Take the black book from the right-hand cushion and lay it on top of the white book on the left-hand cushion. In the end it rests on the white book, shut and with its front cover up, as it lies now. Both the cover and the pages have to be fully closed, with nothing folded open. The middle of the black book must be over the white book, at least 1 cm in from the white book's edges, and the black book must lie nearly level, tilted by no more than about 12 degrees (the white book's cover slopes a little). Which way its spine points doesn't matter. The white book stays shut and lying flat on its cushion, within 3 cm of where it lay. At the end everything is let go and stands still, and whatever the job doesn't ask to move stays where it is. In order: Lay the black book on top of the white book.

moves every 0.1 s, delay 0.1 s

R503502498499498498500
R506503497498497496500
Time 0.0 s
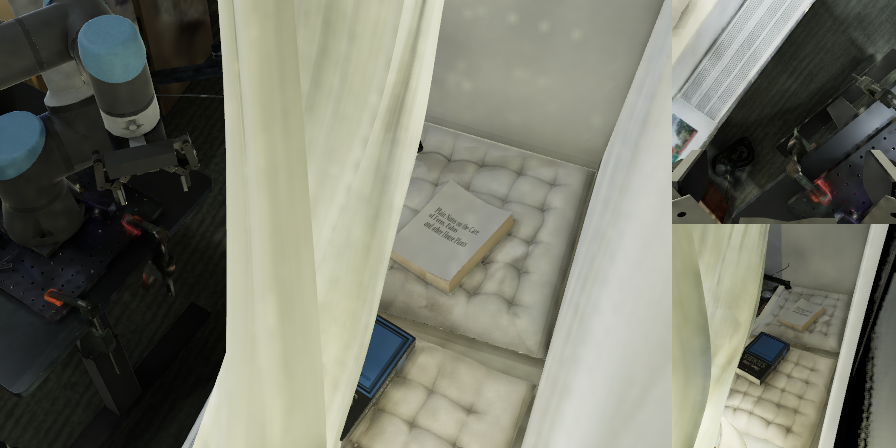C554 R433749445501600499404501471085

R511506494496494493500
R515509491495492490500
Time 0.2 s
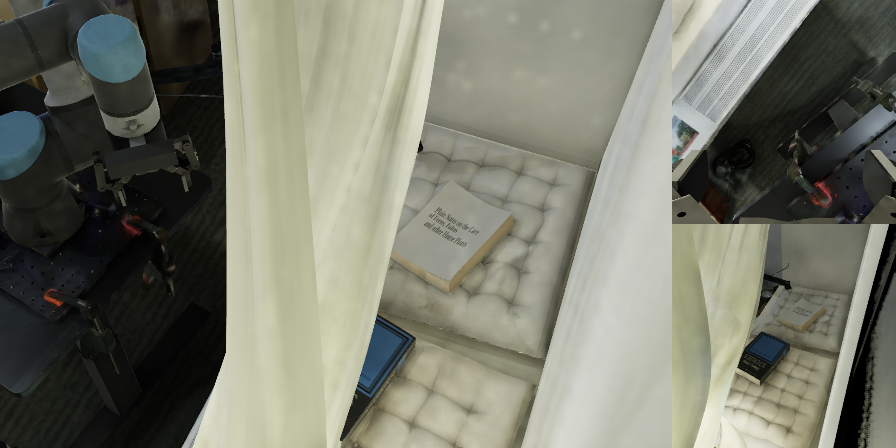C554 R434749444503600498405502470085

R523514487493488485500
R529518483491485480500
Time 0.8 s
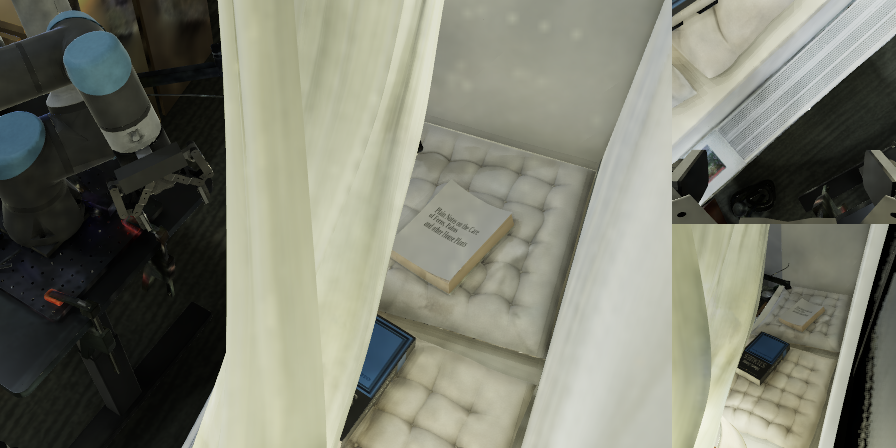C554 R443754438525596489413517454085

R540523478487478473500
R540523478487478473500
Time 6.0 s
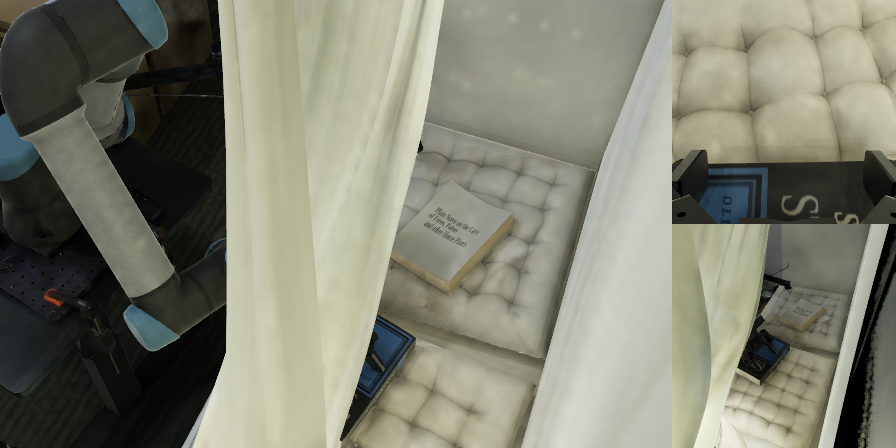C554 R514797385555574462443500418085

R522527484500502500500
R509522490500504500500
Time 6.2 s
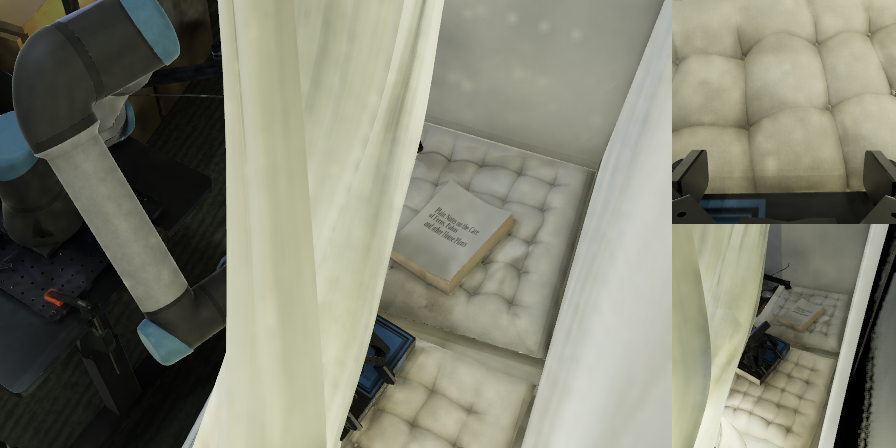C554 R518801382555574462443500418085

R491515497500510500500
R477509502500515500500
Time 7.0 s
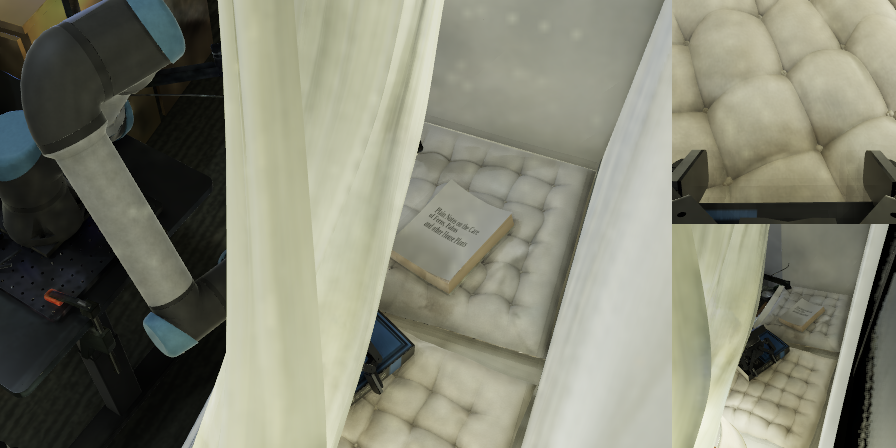C554 R509805383543574448423500436085

R473501511501516501500
R478498510500513501500
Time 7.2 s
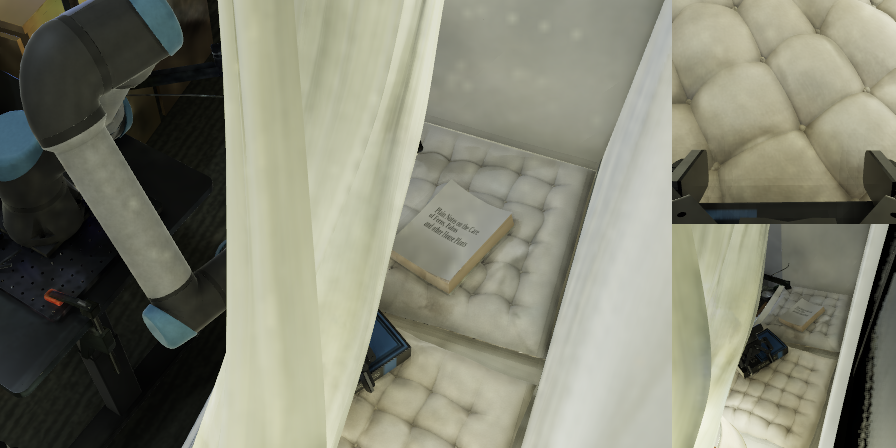C554 R505805385538574445418500443085

R485491508500508501500
R490485506500505501500
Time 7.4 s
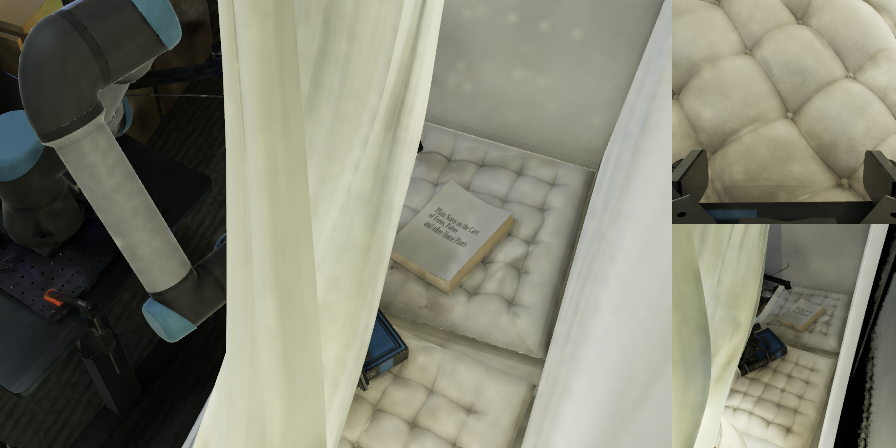C554 R503804386535574443415500448085

R491475507503502498500
R490468509506500496500
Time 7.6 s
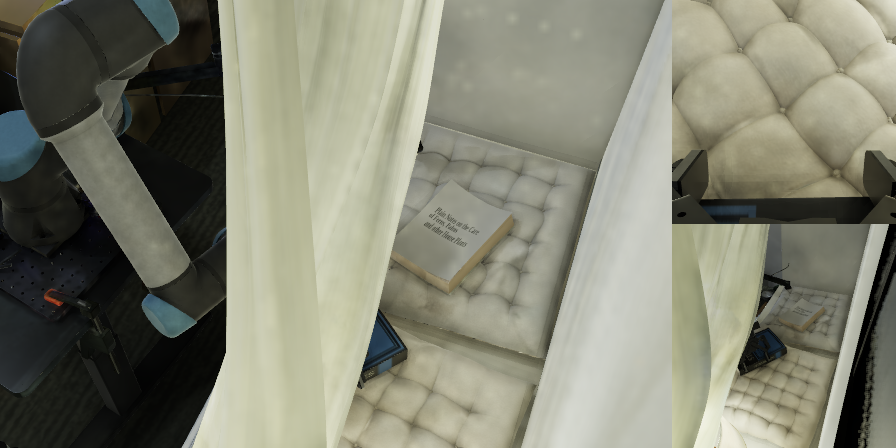C554 R501803386533574442413500450085

R482467517515497490500
R474468525522495484500
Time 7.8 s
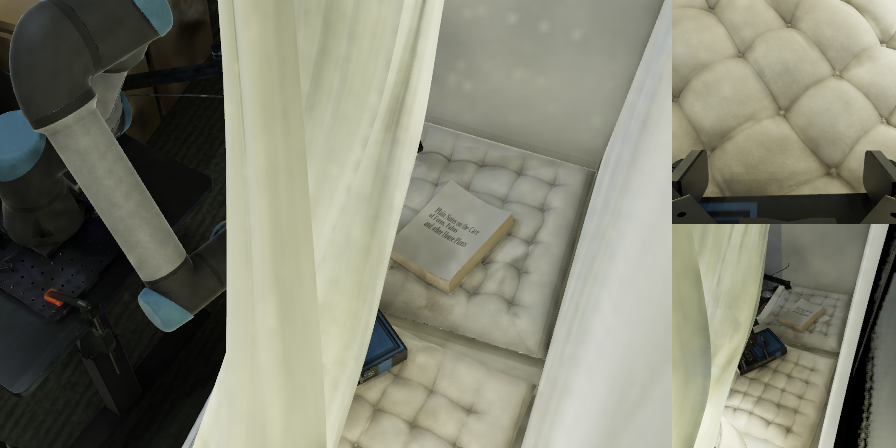C554 R500798388535575444413503450085

R467473531529493480500
R463477536533492477500
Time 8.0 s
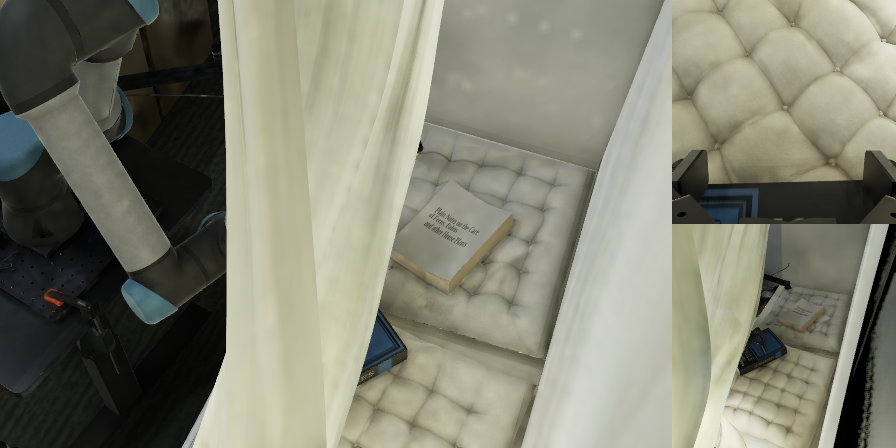C554 R497795391542577452415514449085

R463481537536488481500
R463483537538485485500
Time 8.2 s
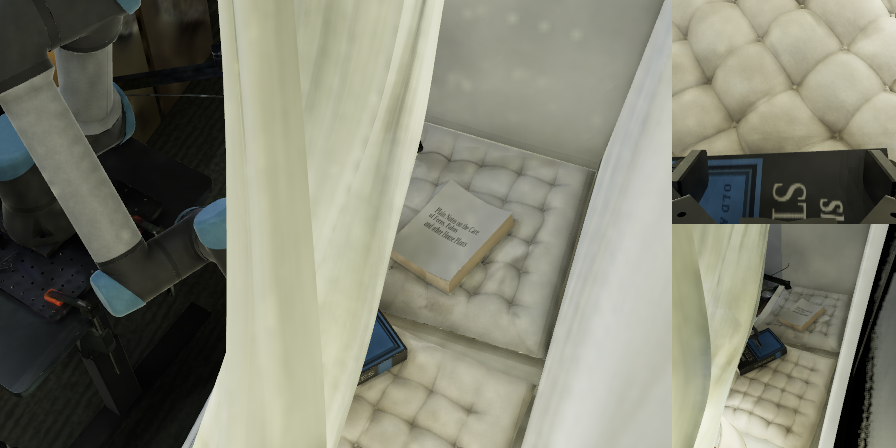C554 R494793394549578461418525449085

R466486534538480490500
R469487531537476492500
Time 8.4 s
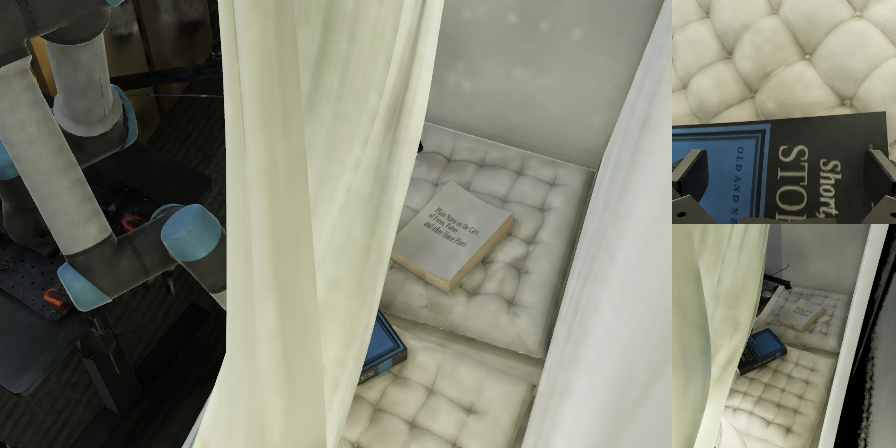C554 R490791398556579476423539449085

R472487528536474491500
R474486525536474488500
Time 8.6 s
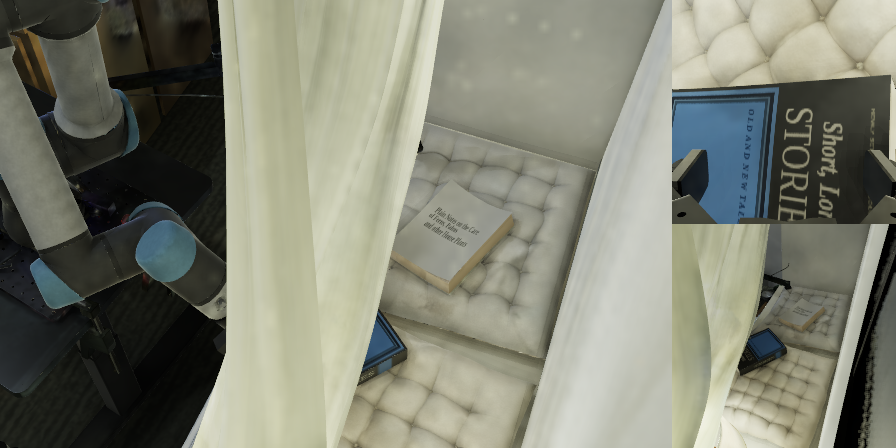C554 R486791402560580494430549449085

R477485522535476483495
R478485520534478479495
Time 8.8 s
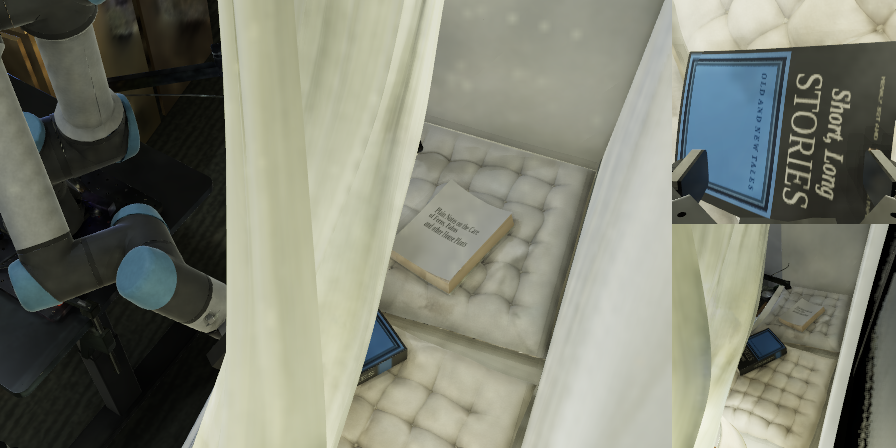C554 R483790406563577513438560449085

R480485518533483474494
R481486516532487470490
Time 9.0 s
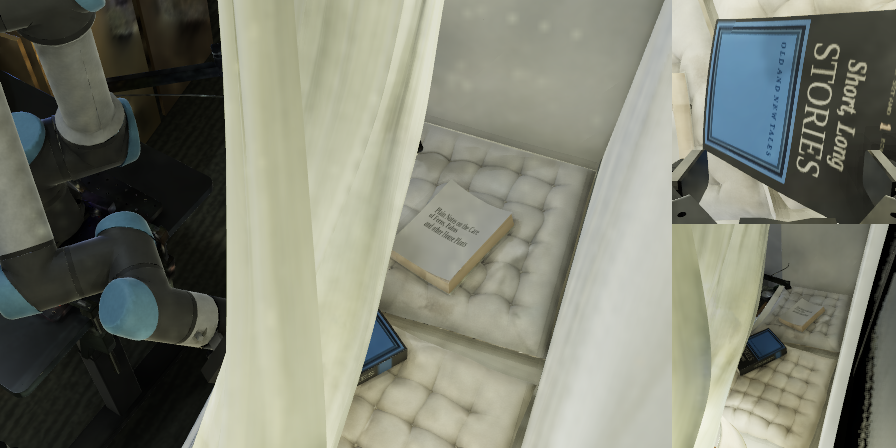C554 R480789409566568530448571453082

R482486513530494467500
R483487511528501465500
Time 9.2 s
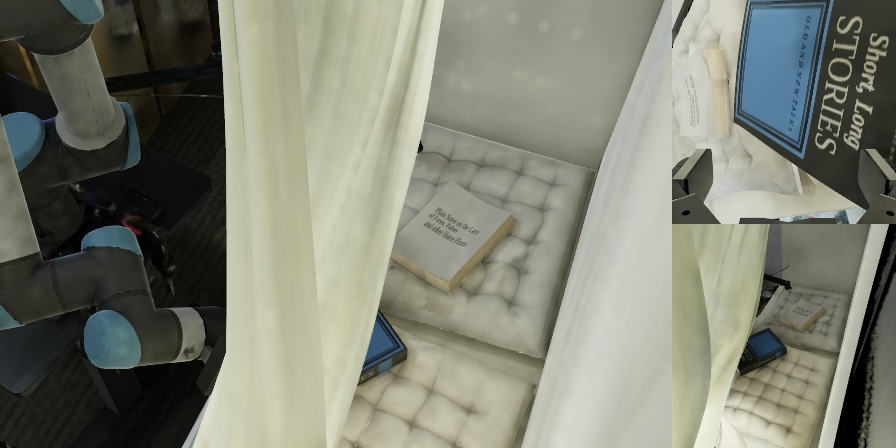C554 R478787412571555543460583460079

R483488509525510464500
R483489507522517465500
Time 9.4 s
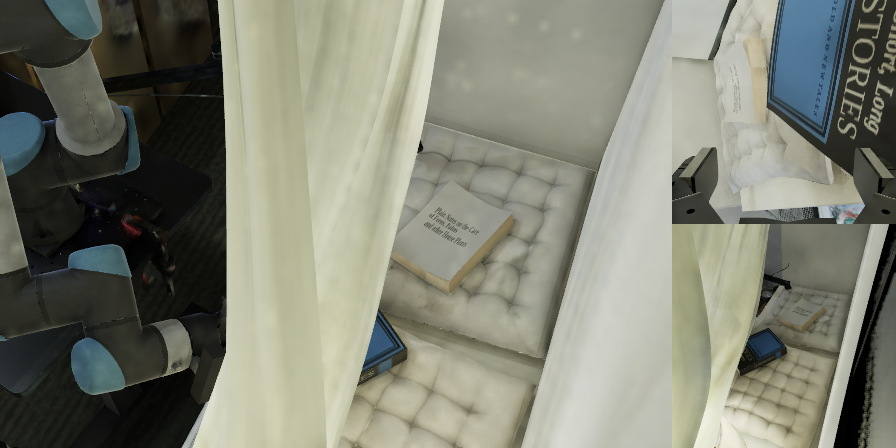C554 R476786414577539550474592470075

R483492506519526469500
R482494505516533474500
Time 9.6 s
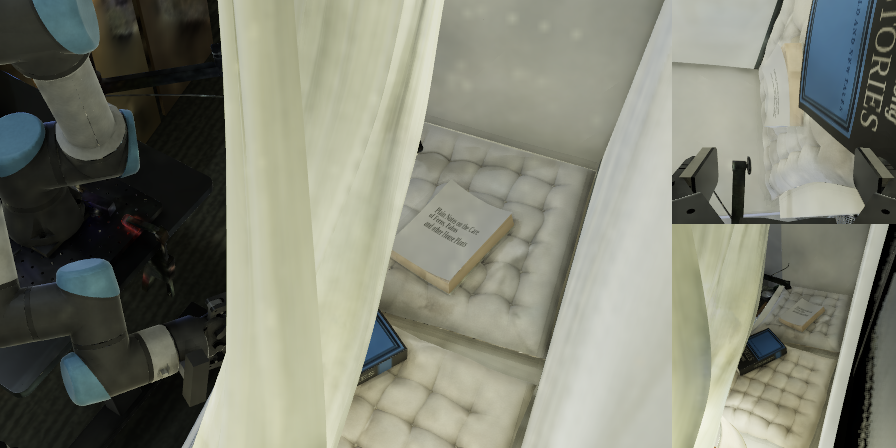C554 R474784415584522549487597480075

R481499503513539483500
R479503502510543492500
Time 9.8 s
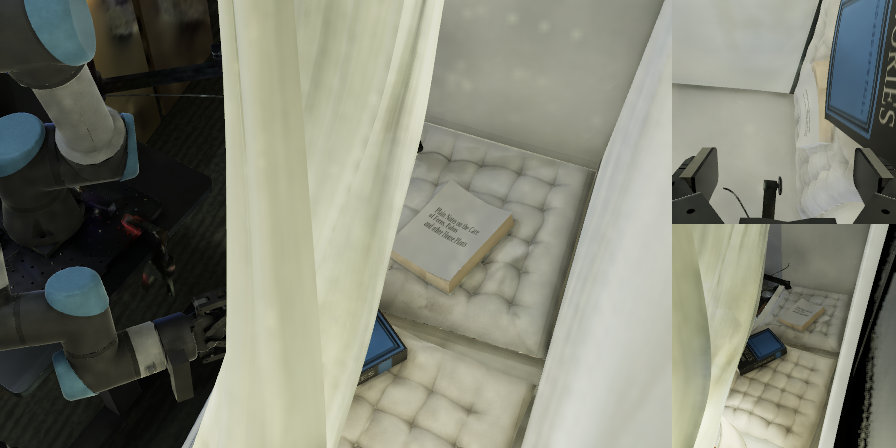C554 R472783417593504536500599489075

R481510500508537498500
R483513498505530504500
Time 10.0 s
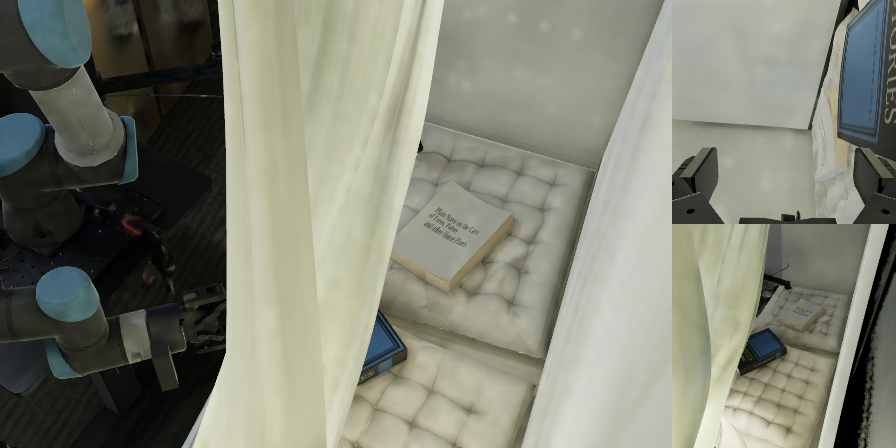C554 R470783417597500524501600493075

R486513497503522508500
R484520494503522515500
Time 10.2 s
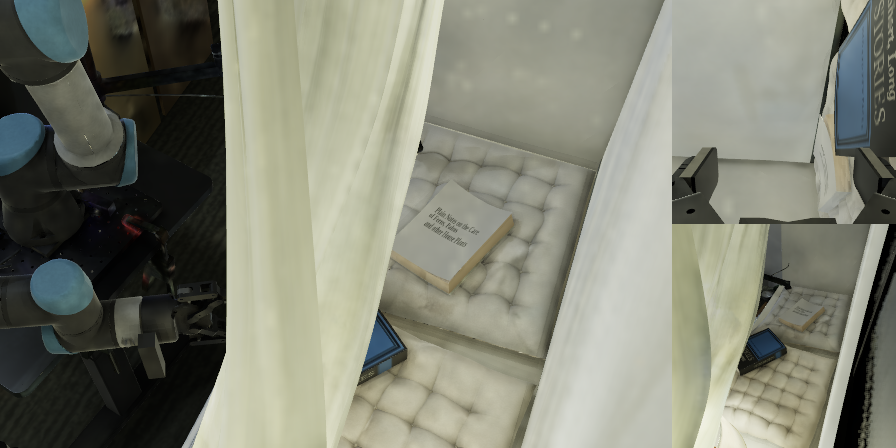C554 R468785417599500510501600495075

R482530488504519520500
R481540483504518524500
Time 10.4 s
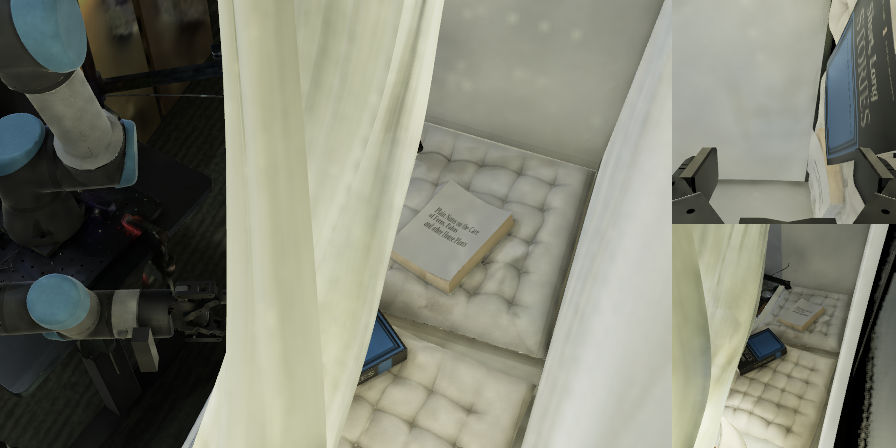C554 R467786417600503502497600497075

R484535485503512520500
R488527489502508514500
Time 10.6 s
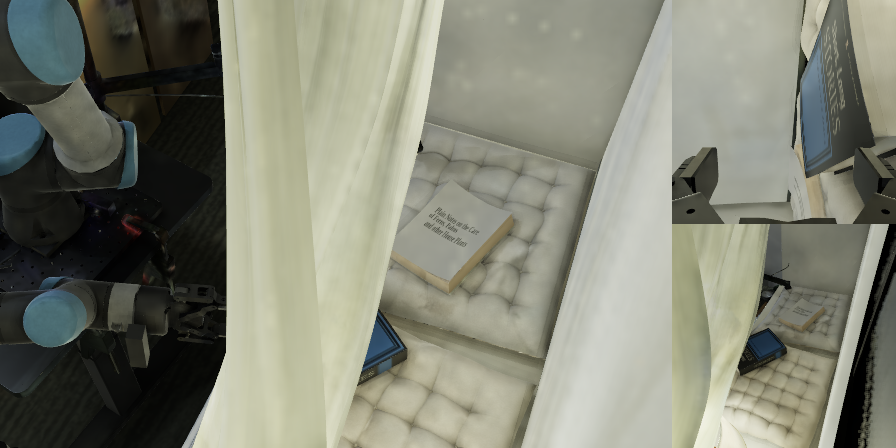C554 R465790415599512494488599500075

R492517493501504508500
R495509496501502504500
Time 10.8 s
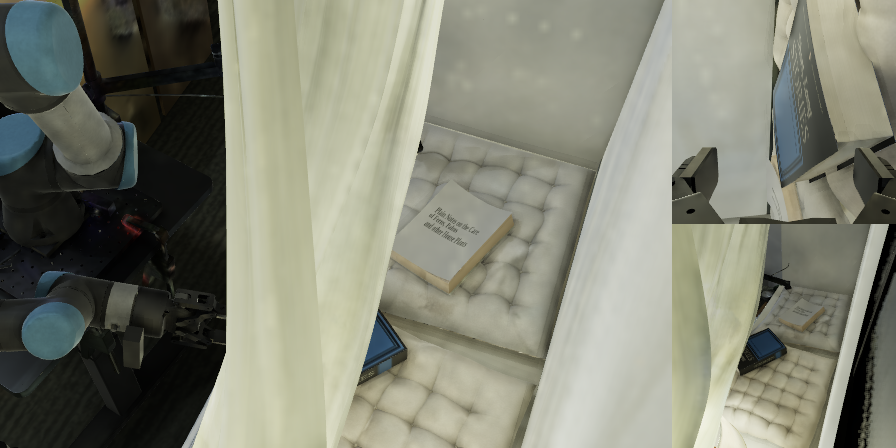C554 R463795413597520490480598502075

R497505497
R498503498
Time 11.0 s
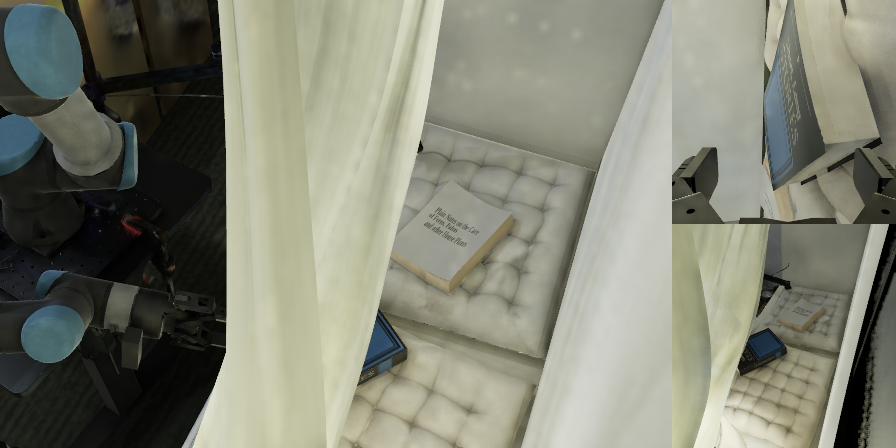C554 R462795413597521490479598502075

R499502498
hold
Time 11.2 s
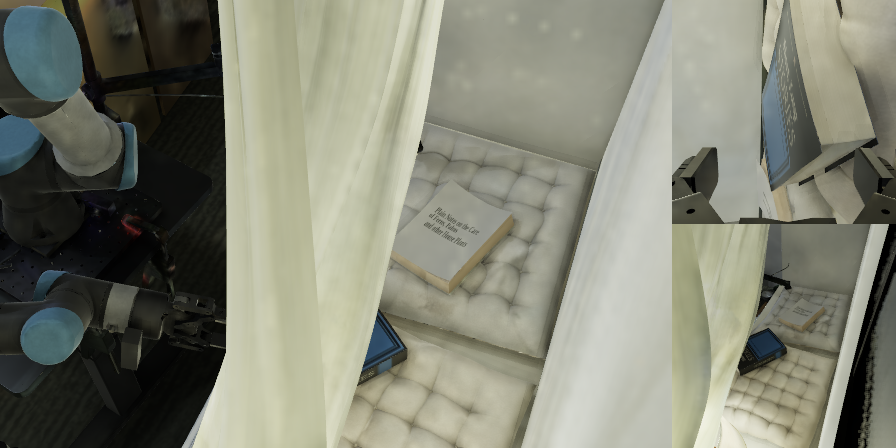C554 R462796413597522490478598502075

hold
hold
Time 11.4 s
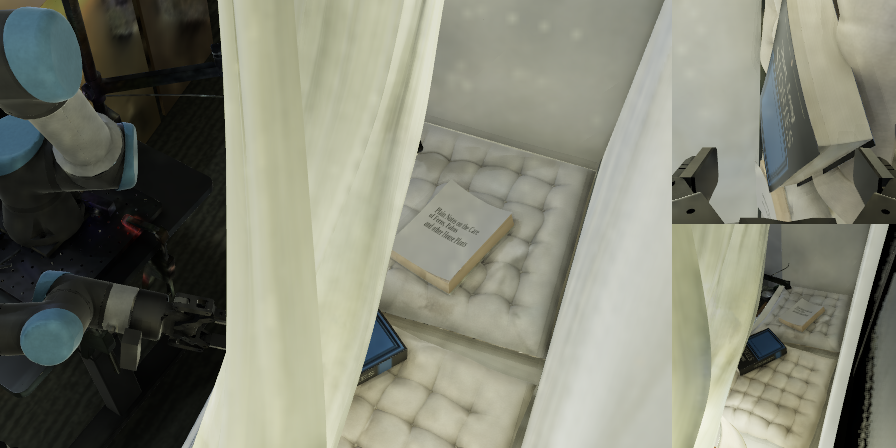C554 R462796413597522490478598503075

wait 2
R503512501499500497500
R507525502499500494500
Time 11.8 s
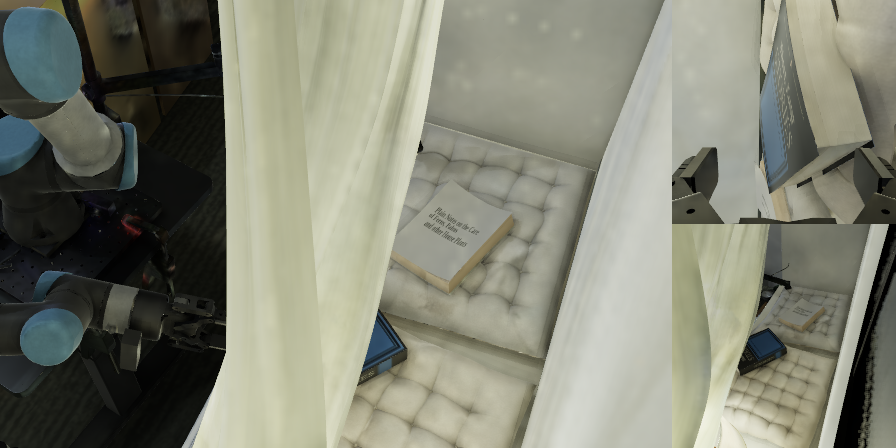C554 R462796413597522489478598503075

R514534503499500492500
R520539505500499490500
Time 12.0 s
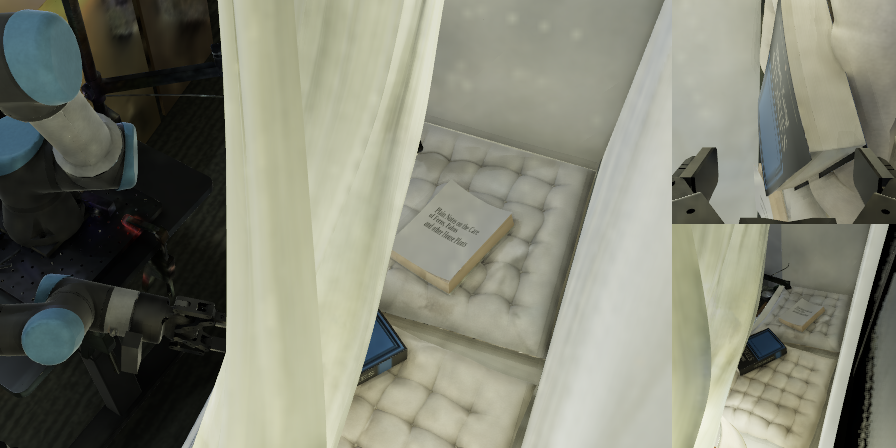C554 R463799412597520489480598502075

R527531505500499491496
R531521504500499493500
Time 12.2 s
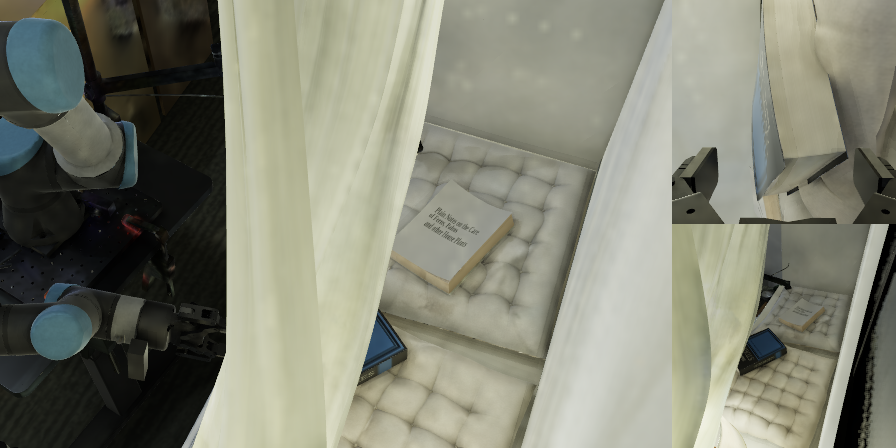C554 R465803412598517488483599501075

R532512503500499494493
R531506502500499496493
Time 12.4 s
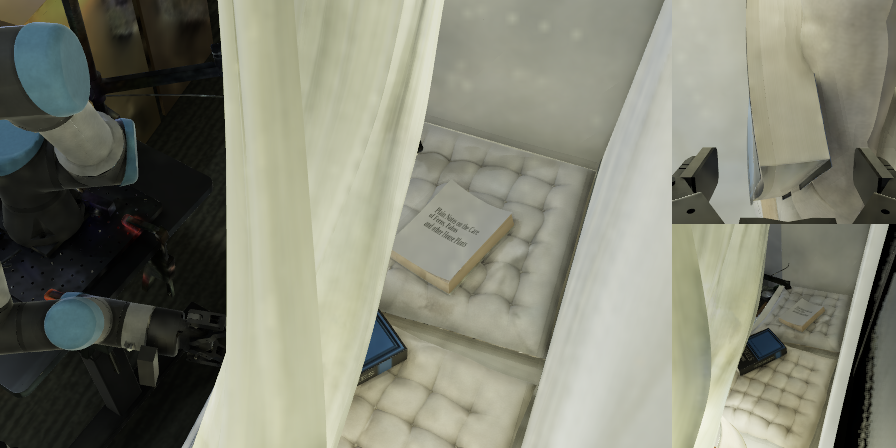C554 R468806412598513489487599501072

R524503502500499497460
R517501503500499498460
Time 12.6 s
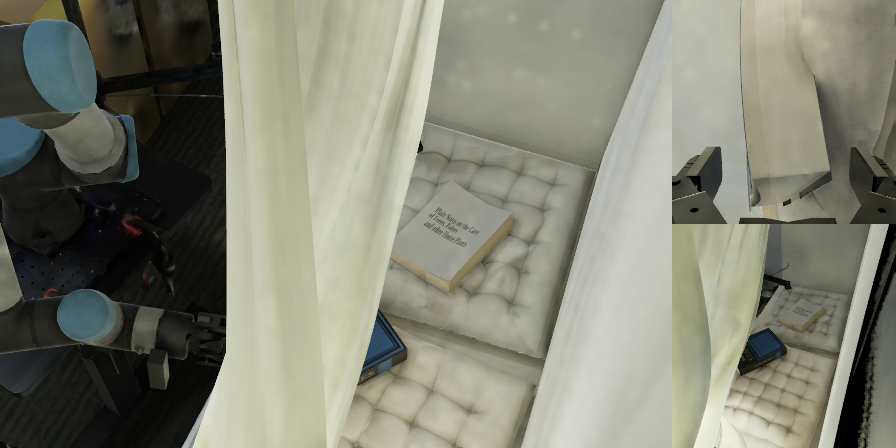C554 R473807412599511489489599501068

R510501503500500499460
R506501502500500500460
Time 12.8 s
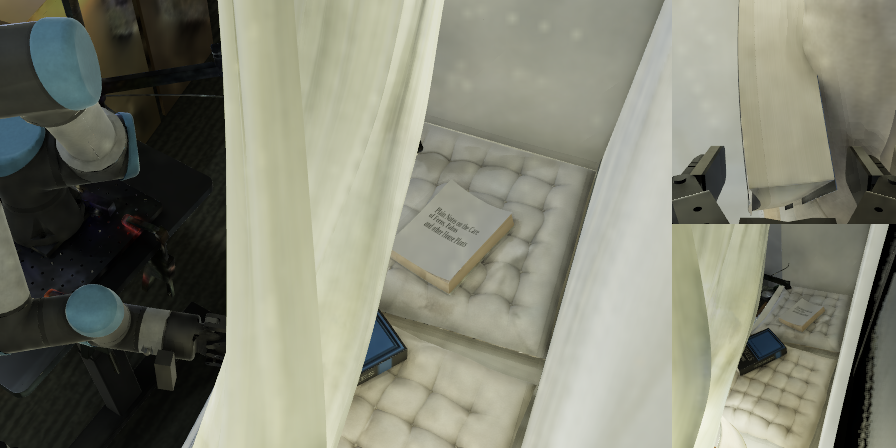C554 R474807412599510489490599501059

R503501502500500500460
R502501502501500500460
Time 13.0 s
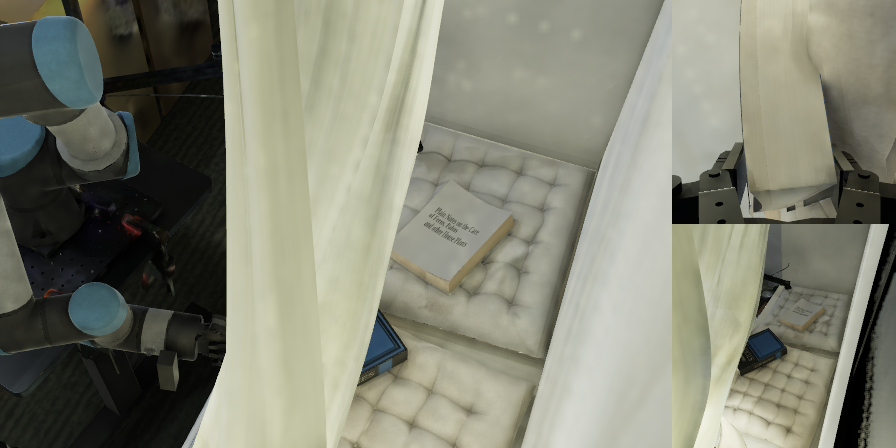C554 R475807412599510489490599501041

R501501502501500500460
R501501502501500500460
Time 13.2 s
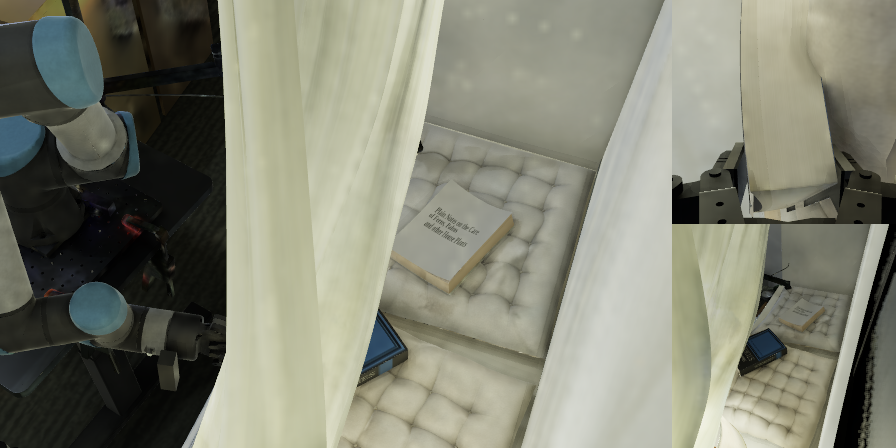C554 R475807412599510489490599501041

R501492504500500499490
R502483505500500498490
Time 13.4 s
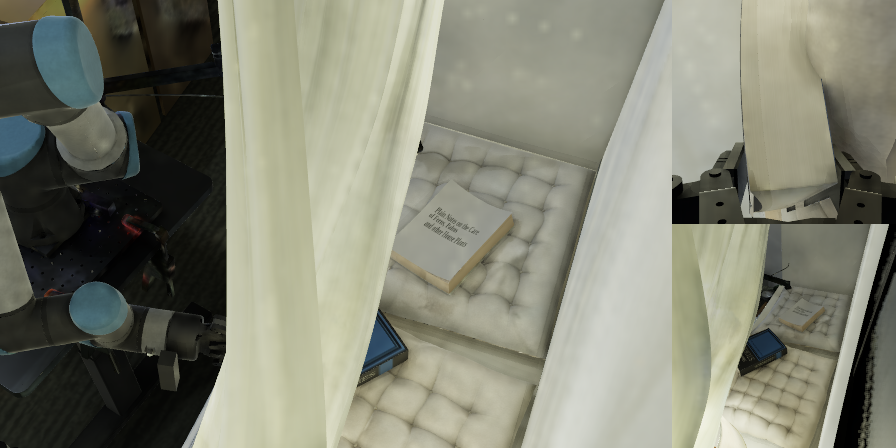C554 R475807412599510489490600501041

R503467507500500495490
R505453509500499494490
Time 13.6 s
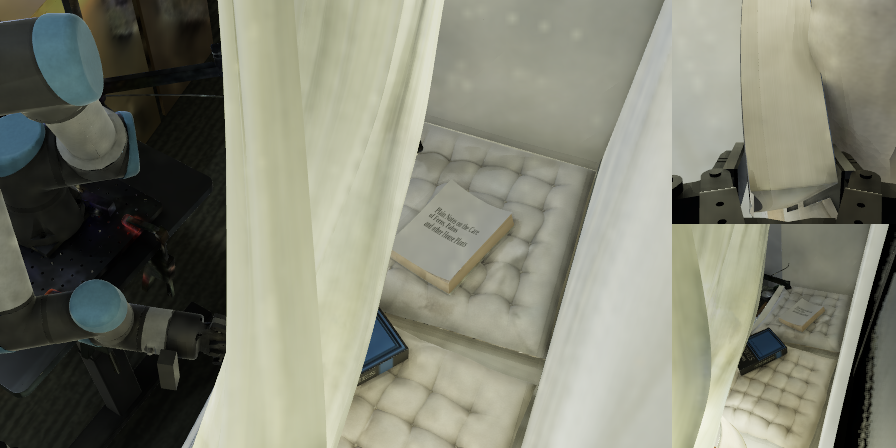C554 R475805412599509489491600501041

R506449510499499493490
R506448510499499493490
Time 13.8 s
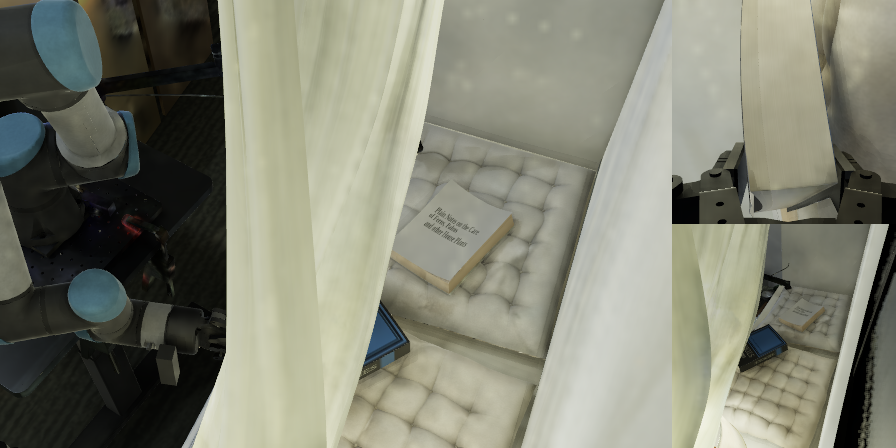C554 R476801412599507489493600501041

R505461508499499495490
R503474506499500496490
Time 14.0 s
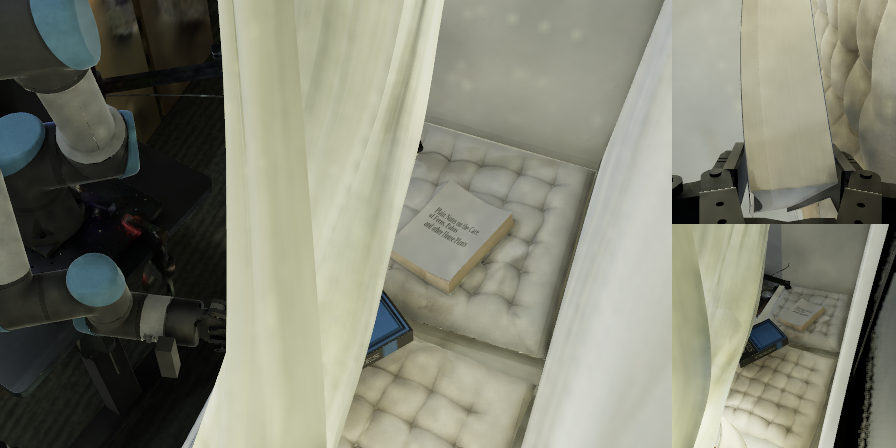C554 R476795413599504489496600501041

R502485505
R501492504
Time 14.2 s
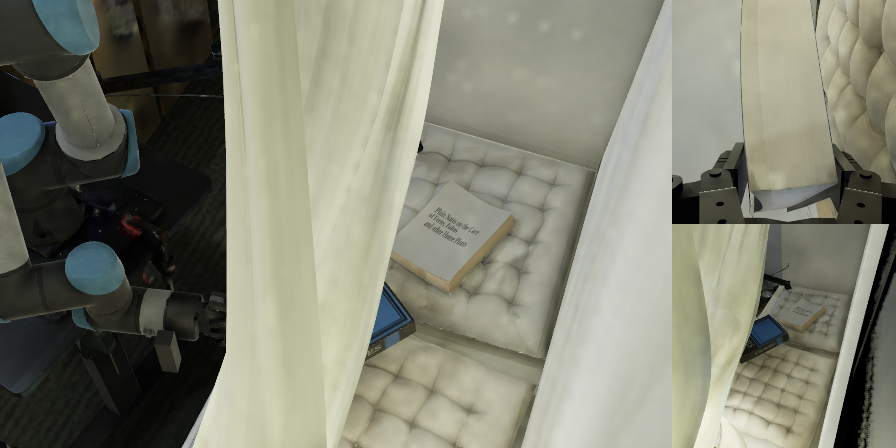C554 R477791414599502489498600500041

R501496503
R501497503
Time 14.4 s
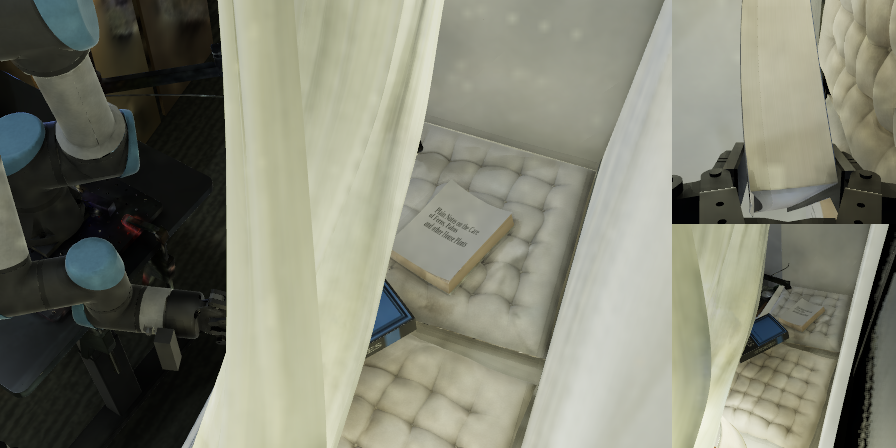C554 R477790414599502489498600500041

R501498502
hold
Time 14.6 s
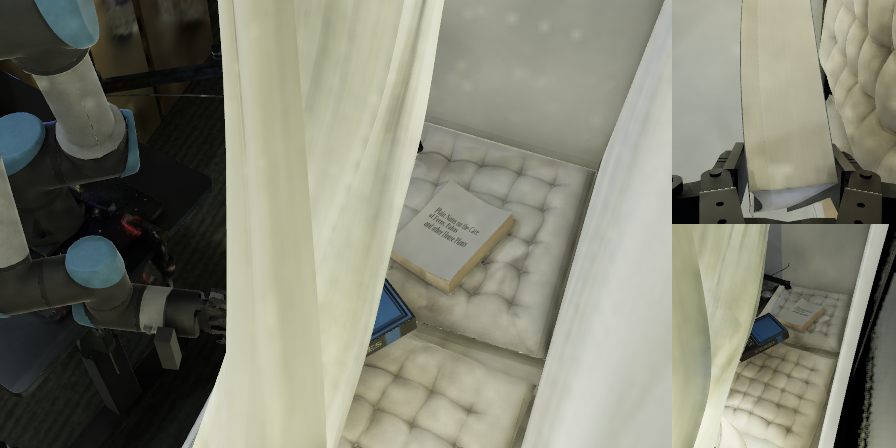C554 R477790414599501489499600500041

hold
hold
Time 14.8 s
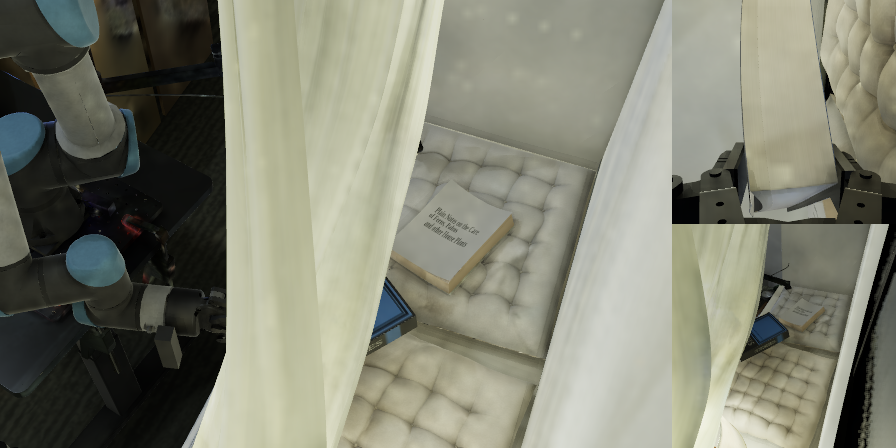C554 R477790415599501489499600500041

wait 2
R505500508
R511500516
R523498533
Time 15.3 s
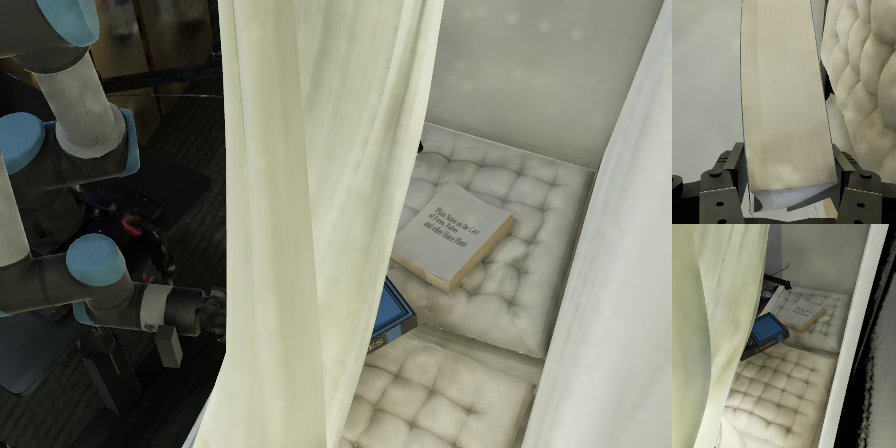C554 R477790415599501489499600500041

R534497547
R544496561
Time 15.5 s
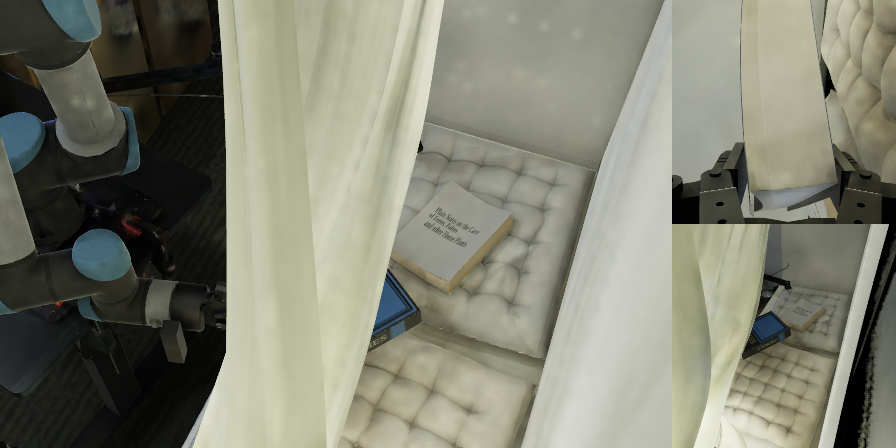C554 R480790418599501489499600500041

R550496570
R553496576
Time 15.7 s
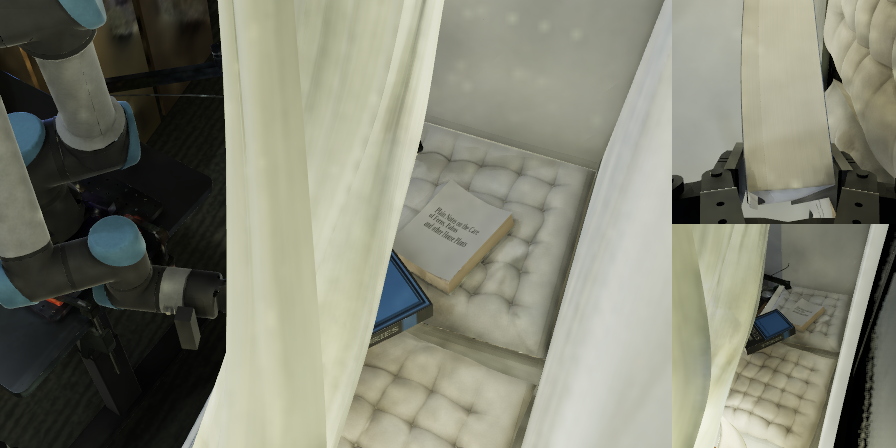C554 R485789425599501489499600500040

R555496579
R555496580499501500490
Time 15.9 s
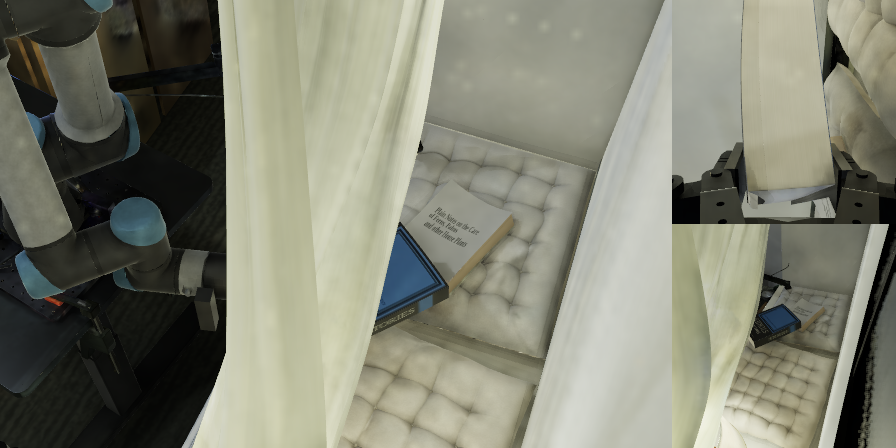C554 R492789433599501489499600500040

R555497579
R555497578498502501490
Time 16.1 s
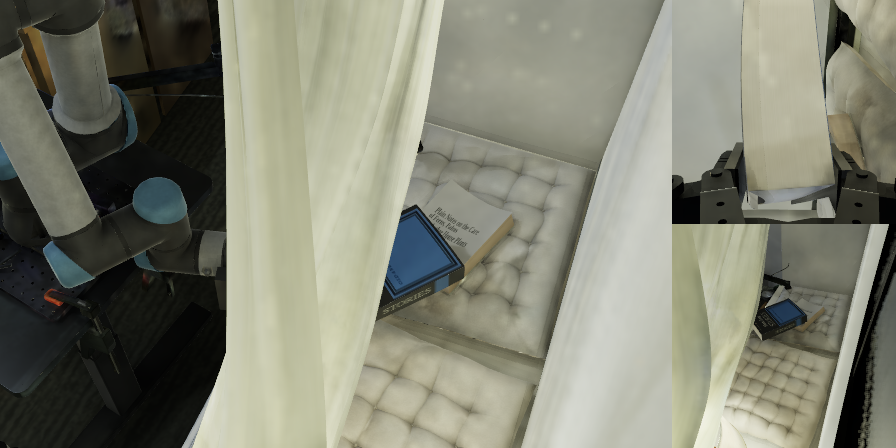C554 R499788443599501489498600500040

R555499576498503501490
R553500574497503501490
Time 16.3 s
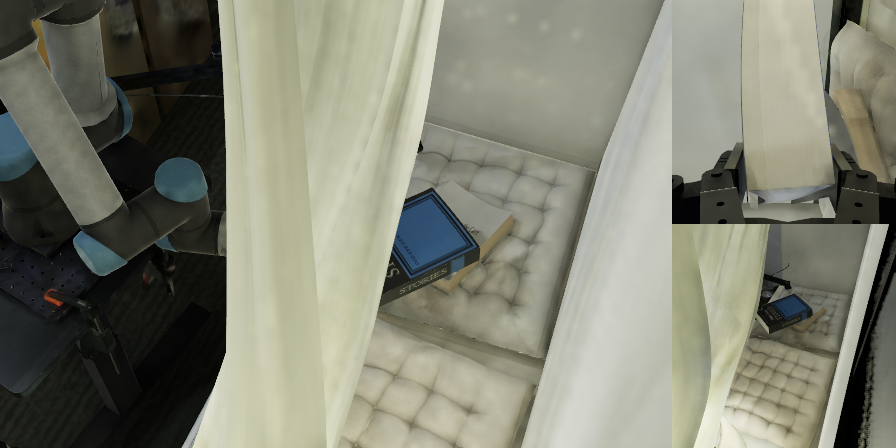C554 R506788452599502488498600499040

R552501573497504501490
R550503570496504502490
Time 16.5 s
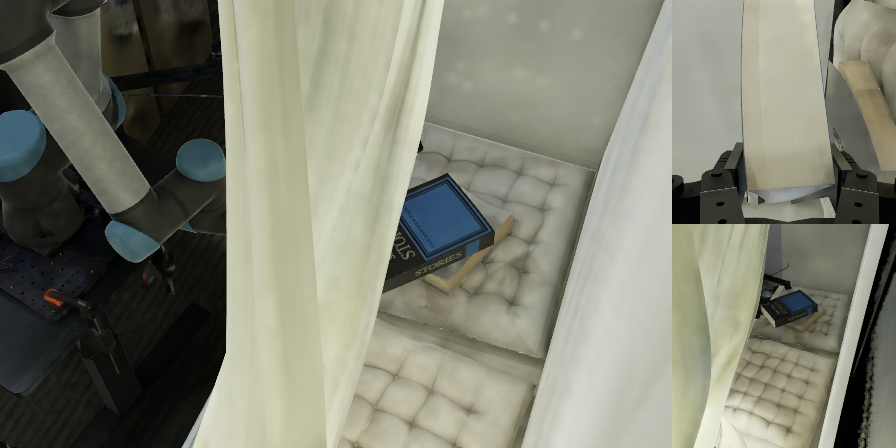C554 R513788460599502487498600498040

R549506567496504502490
R544512561496503503490
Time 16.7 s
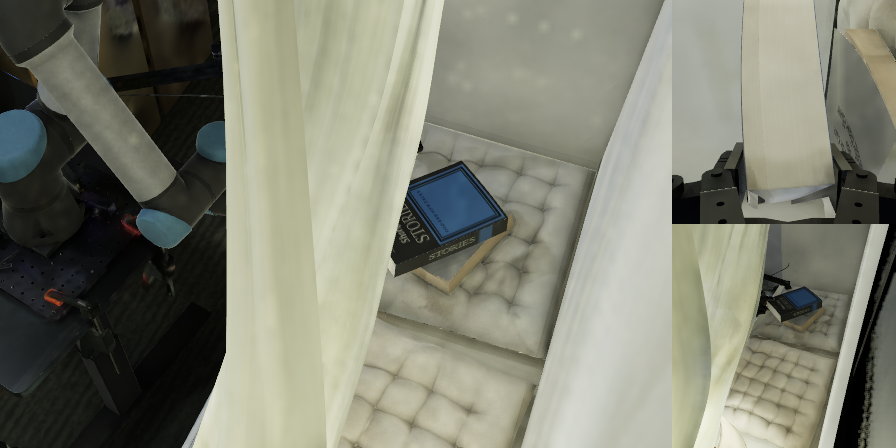C554 R519788468599503485497600497040

R540517555497503503490
R532523544497502504490
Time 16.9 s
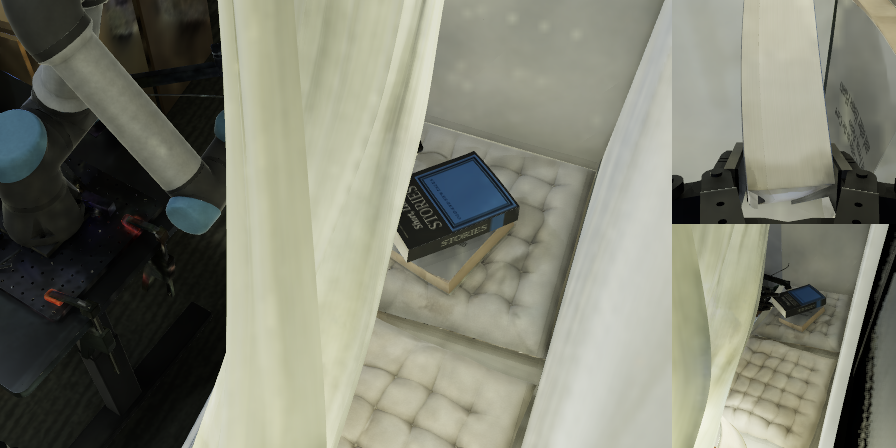C554 R525789476599504484495600495040

R526527534498501504490
R518527524498501504490
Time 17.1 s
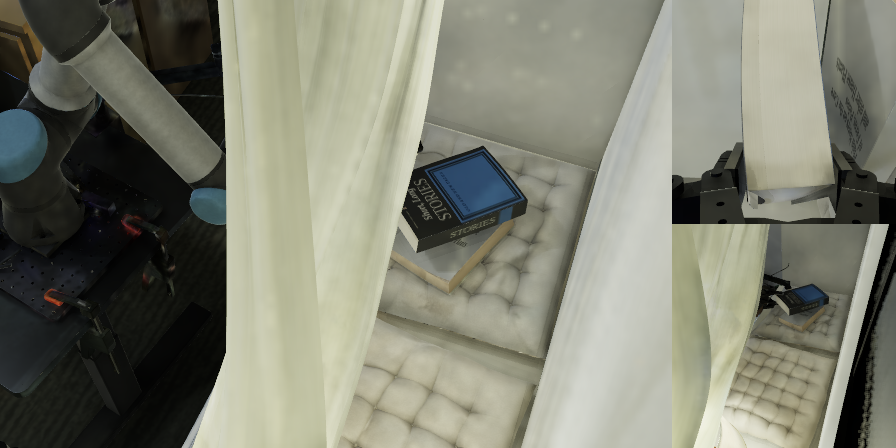C554 R529792481598505483494600494040

R513526516499500504490
R510518511499500504514
